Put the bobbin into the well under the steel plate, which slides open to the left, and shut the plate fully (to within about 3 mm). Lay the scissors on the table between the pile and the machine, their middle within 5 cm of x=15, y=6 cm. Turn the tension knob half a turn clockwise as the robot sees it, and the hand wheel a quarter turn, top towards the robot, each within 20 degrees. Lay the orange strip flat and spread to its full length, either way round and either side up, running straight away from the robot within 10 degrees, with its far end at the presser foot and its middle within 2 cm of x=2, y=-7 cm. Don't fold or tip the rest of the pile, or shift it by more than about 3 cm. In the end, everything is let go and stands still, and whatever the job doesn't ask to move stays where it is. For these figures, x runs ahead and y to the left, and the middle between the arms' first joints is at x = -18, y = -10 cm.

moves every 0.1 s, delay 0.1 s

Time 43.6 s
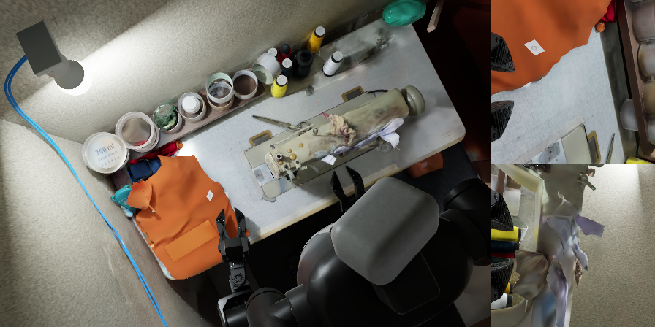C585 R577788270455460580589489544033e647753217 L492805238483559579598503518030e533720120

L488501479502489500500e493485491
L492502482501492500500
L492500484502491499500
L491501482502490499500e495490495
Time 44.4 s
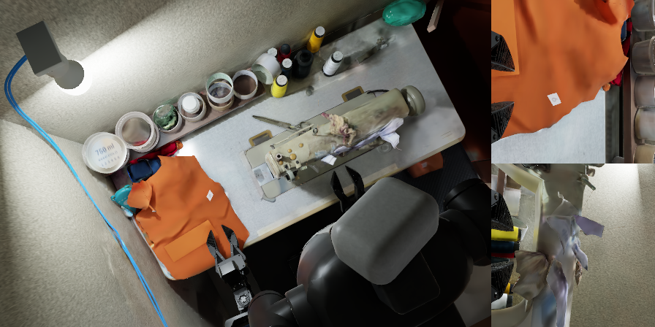C585 R577788270455460580589489544033e647753217 L483804224462554575589501545031e532711116

L496500494500496500500e477495494
L500501496500498500500
L500500495
L498501494501497500500e490497498
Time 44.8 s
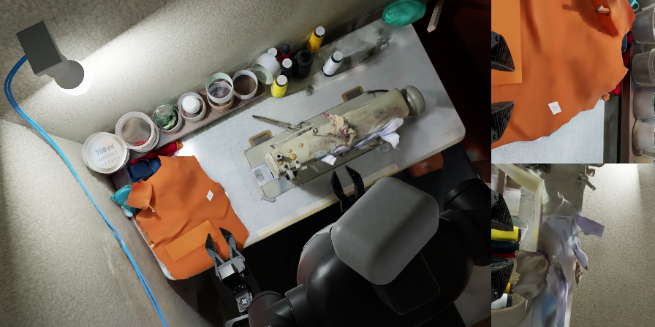C585 R577788270455460580589489544033e647753217 L481804222458553574587501549031e528710115

L497501495501497500500e487498498
L501501498
hold
hold
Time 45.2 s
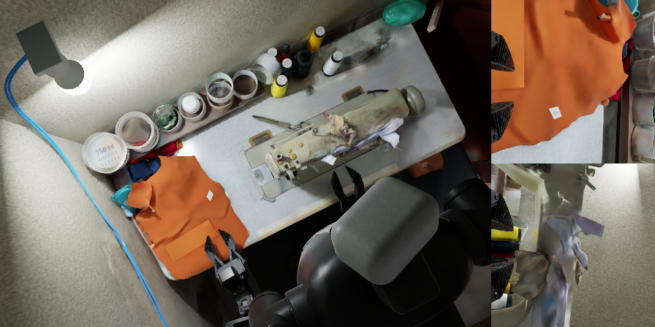C585 R577788270455460580589489544033e647753217 L481804221457553573586500551031e526710115

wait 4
L498507504
L495513508500499500500
L495515509
L496514507500499500500
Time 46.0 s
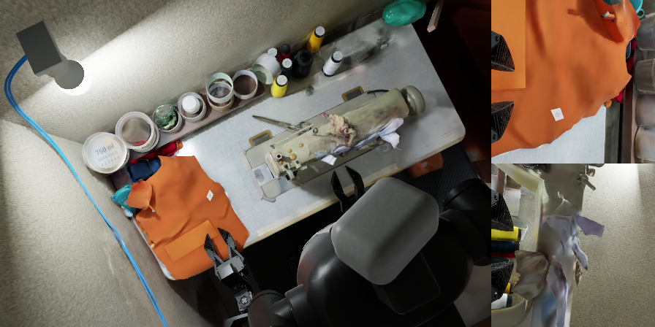C585 R577788270455460580589489544033e647753217 L480807222456553573586500551031e525713116

L498513504e491512504
L499512503e489510504
L500507503500500500494
L500502502500500500494
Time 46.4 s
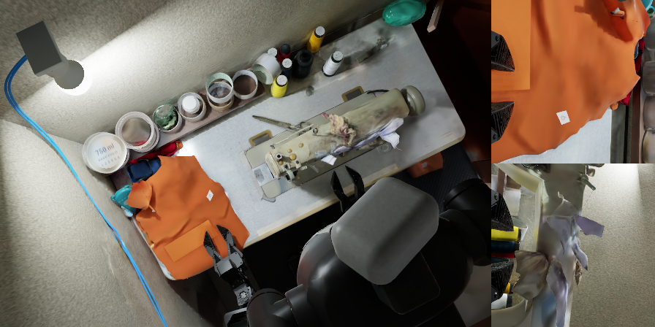C585 R577788270455460580589489544033e647753217 L479812224455553572585500552031e523717117

L500500501500500500488
L500500500500500500488
L500500500500500500488
L500500500500500500489
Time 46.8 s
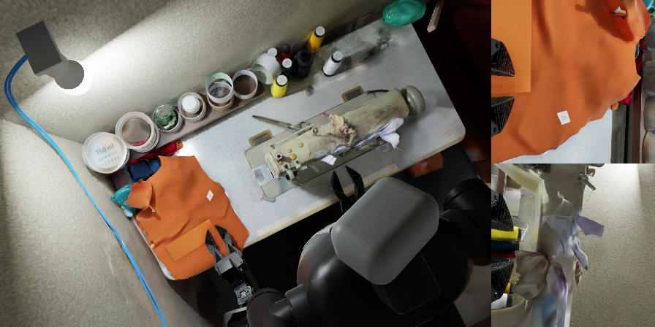C585 R577788270455460580589489544033e647753217 L479812224455553572585500552017e523718118

L500500500500500500490
L500500500500500500492
L500500500500500500494
L500500500500500500495
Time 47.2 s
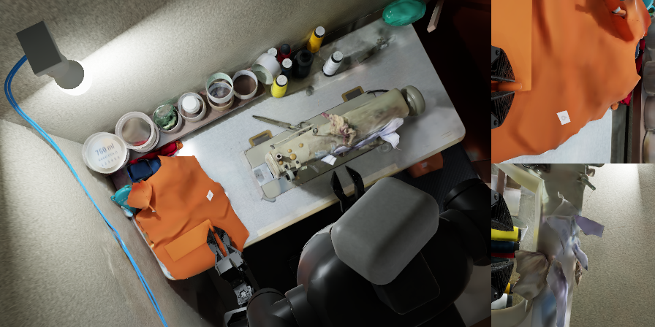C585 R577788270455460580589489544033e647753217 L479812224455553572585500552008e523718118

L500500500500500500495
L500500500500500500495
L504494502500500500504
L509488504
L518488506
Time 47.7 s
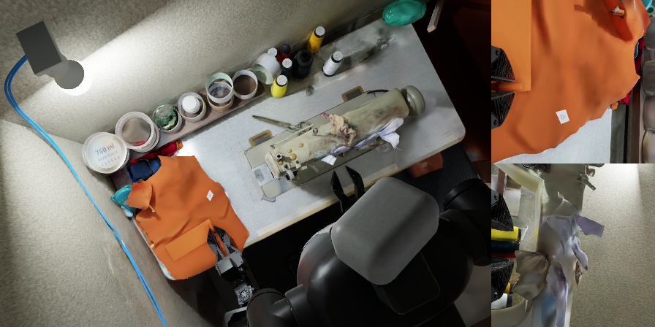C585 R577788270455460580589489544033e647753217 L480810225455553572585501553008e523717117

L524492506500502499500
L532497506500503499500e502497499
L535499506500503500500
L531500506500503499500
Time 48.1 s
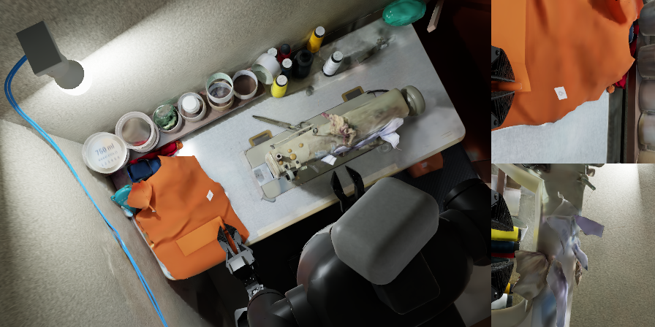C585 R577788270455460580589489544033e647753217 L491808227457553573587501550008e525715117

L525501504500502499500
L521500503500502500500
L520500503e497502501
L515500503501501500500e494502500
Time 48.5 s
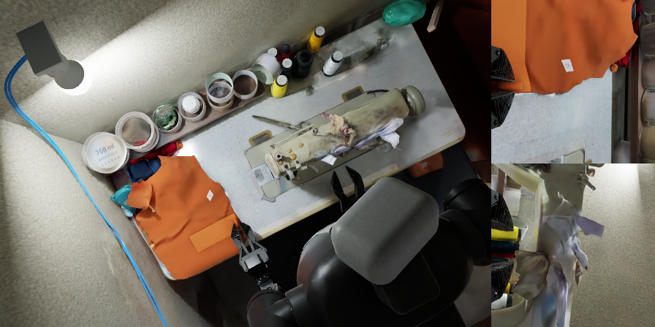C585 R577788270455460580589489544033e647753217 L499808228459553574588501548008e527715117

L514500504
L507501501
L505500501500501500500
L505499501
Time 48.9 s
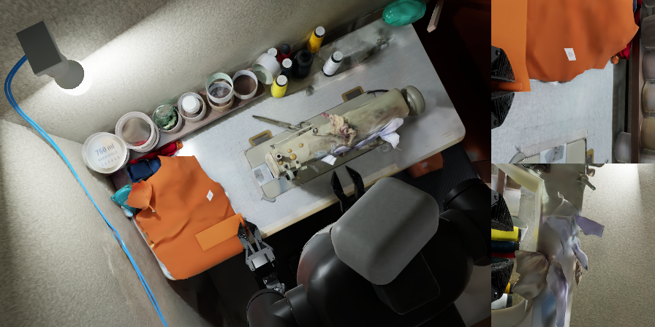C585 R577788270455460580589489544033e647753217 L504809229461553575589500546008e526716117

L507500502
L507500502
L506500501500501500500e494501500
L505500500e492501500
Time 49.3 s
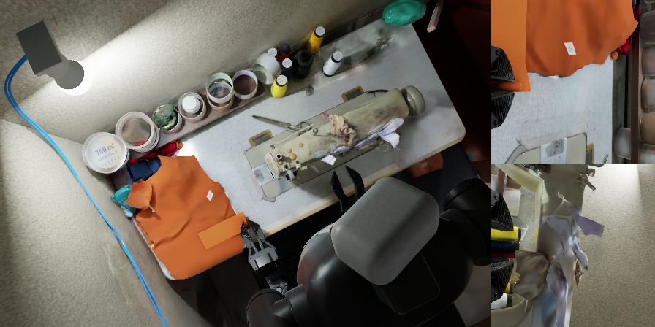C585 R577788270455460580589489544033e647753217 L506808230461553575589500546008e526716117

L505500501
L503500501
hold
hold
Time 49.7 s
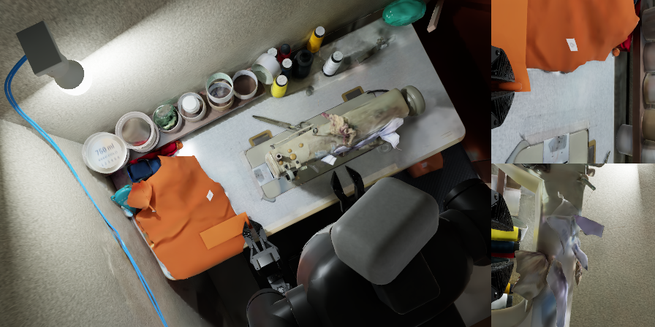C585 R577788270455460580589489544033e647753217 L507809230462553576589500545008e525717117

hold
L501499503500502500500e499500500
L505498508502505500500e499502501
L509495515504509501500e499503501
L513494519504513501500e499505502
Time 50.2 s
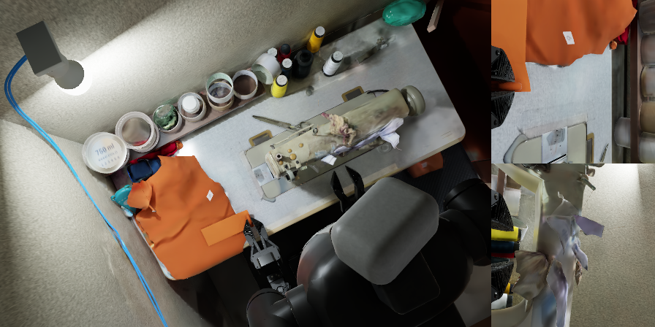C585 R577788270455460580589489544033e647753217 L510808233467551580592499538008e524717118

L517493522505517501500e499506503
L521493523505520501500e499508504
L525494521505522502500e499509504
L528497517504524502500e499510505
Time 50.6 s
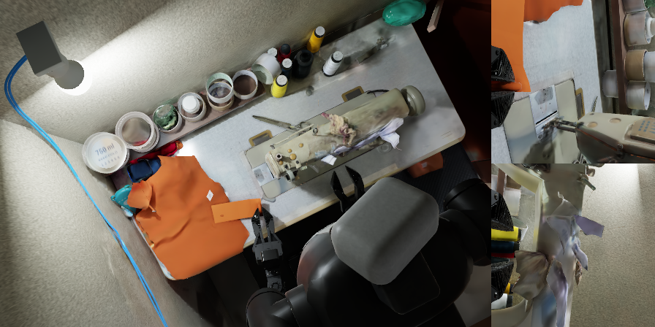C585 R577788270455460580589489544033e647753217 L519805241488545588599498514008e524720119

L531499511503526502500e498510505
L530502505502526503500e498510505
L529505498500526503500e498510505
L526508492498525503500e498509505
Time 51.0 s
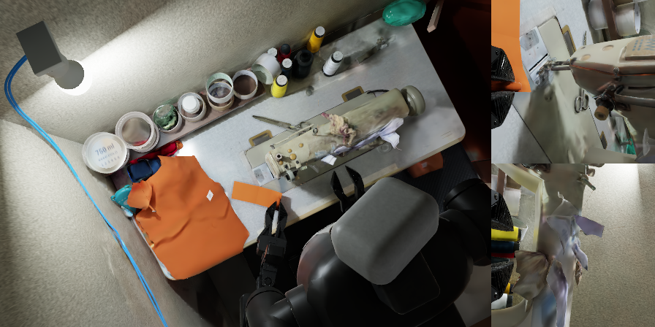C585 R577788270455460580589489544033e647753217 L533805244522542588597501475008e523723121

L522510487497524503500e498509505
L518513482496522503500e499508505
L513513480495520503500e499507505
L510511481495517503500e499506504
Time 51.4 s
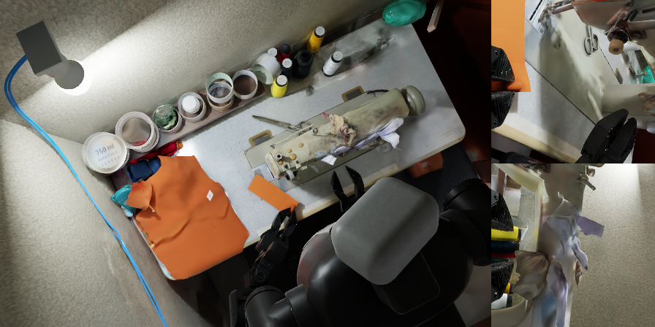C585 R577788270455460580589489544033e647753217 L544809238549547573582502443008e523727123

L505510484496513502500e499505504
L503508487497509501500e499504503
L500505492498505501500e499502501
L500501497e500501500
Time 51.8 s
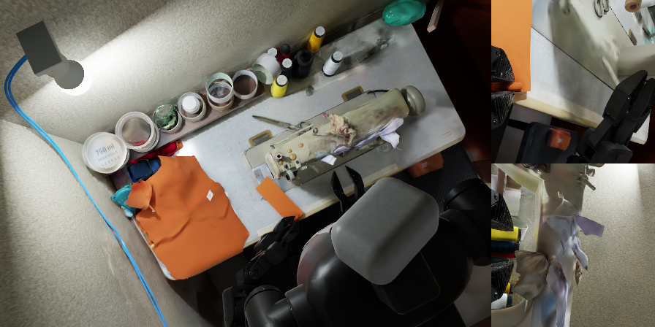C585 R577788270455460580589489544033e647753217 L547813231560553560570500429008e522729124

hold
hold
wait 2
L503501500500505500500
L506501500500510500500
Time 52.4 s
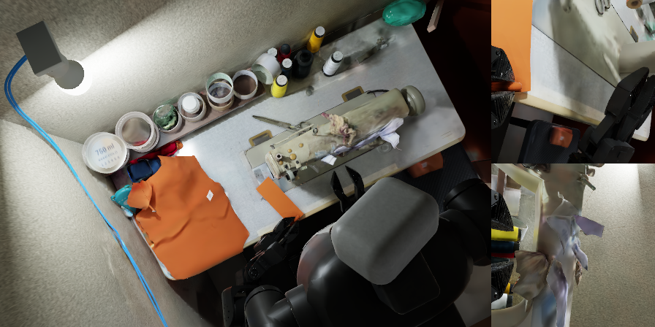C585 R577788270455460580589489544033e647753217 L547813231561553559569500428008e521729124

L507501501500513501500
L508501501500513501500
L508501501500512500500
L508501501500512500500
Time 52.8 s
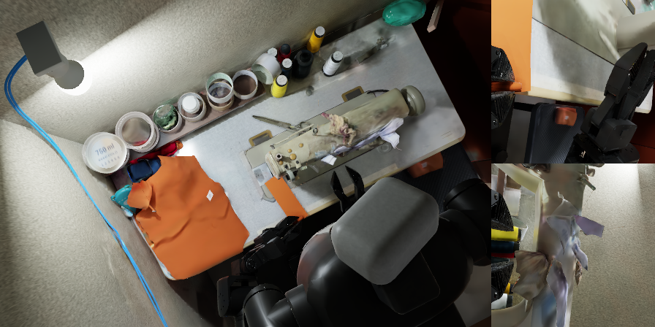C585 R577788270455460580589489544033e647753217 L550813231570553548556500417008e516733128

L504502504500510500500
L501502507500508500500
L497501509500503500500
L495500510
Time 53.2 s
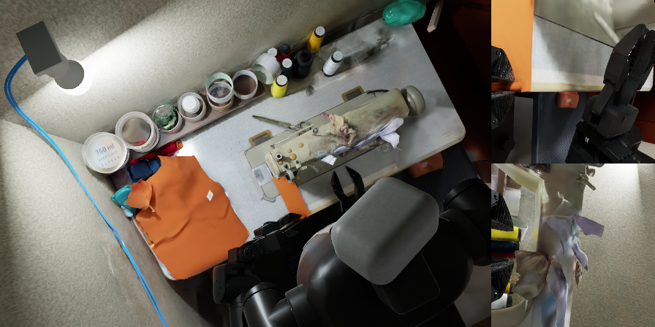C585 R577788270455460580589489544033e647753217 L551814233575553538545500411008e511738132

L497501505500500500516
L500500502500500500516
L501500500500500499513
L501500500500500499505
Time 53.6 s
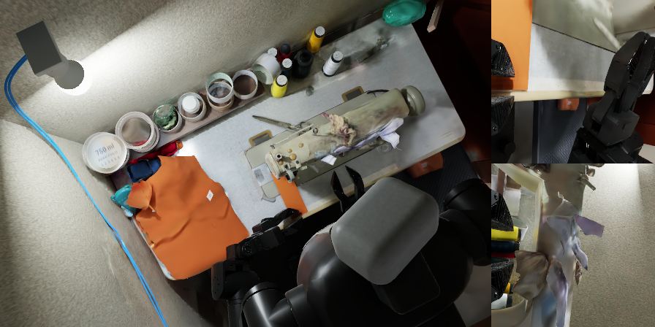C585 R577788270455460580589489544033e647753217 L550814235575553538545500411020e510739134

hold
hold
hold
hold
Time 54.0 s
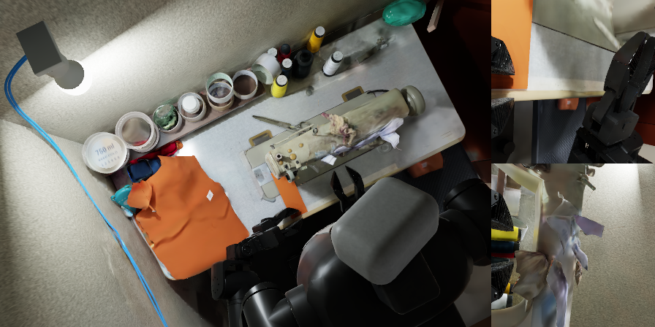C585 R577788270455460580589489544033e647753217 L550814235576553538545500411023e510739133

L499490499
L497480499
L485479502499495502500
L474483504498490504500
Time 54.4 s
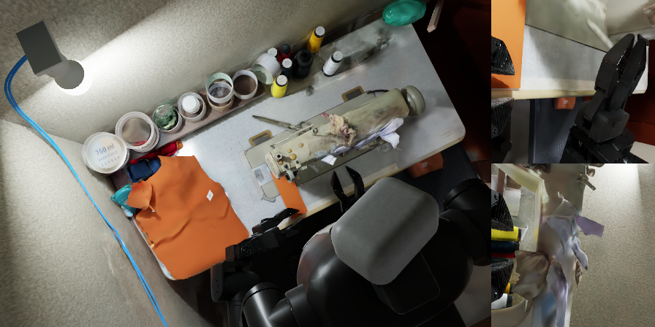C585 R577788270455460580589489544033e647753217 L549809235575553539546500411023e510738132

L467488506498487504494
L464491508497485504494
L471495506497488504494
L474497512497490504491
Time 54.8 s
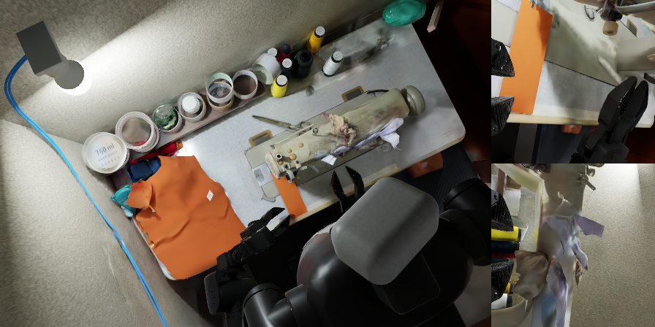C585 R577788270455460580589489544033e647753217 L537805237565558549561499421019e514734128

L471500519496489505493
L472498522497489505495
L477500525497491505495
L479504530496492505500
